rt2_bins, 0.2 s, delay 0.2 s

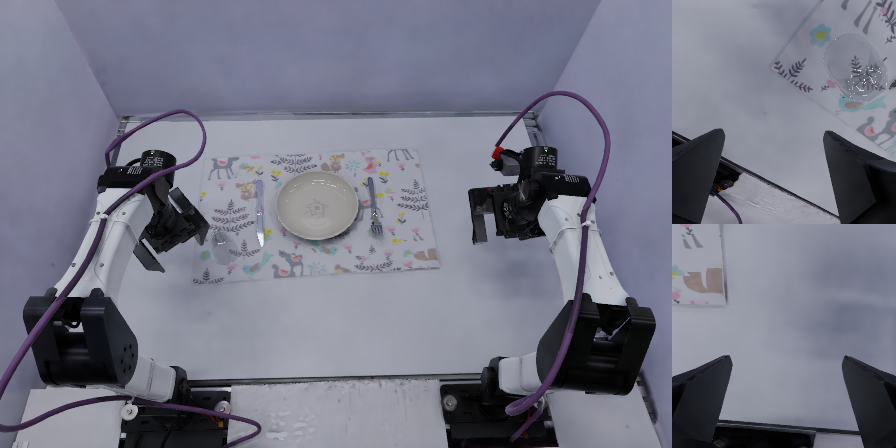R 292 -332 147, 40 4 -92, 9 -100 -1, 89. L 271 303 142, 18 17 -97, 66 -75 0, 84. Camera -164 11 949, 52 -2 -85, -3 -100 1

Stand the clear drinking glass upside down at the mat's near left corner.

1 128 128 128 128 128 128 1 128 128 128 128 128 128 16
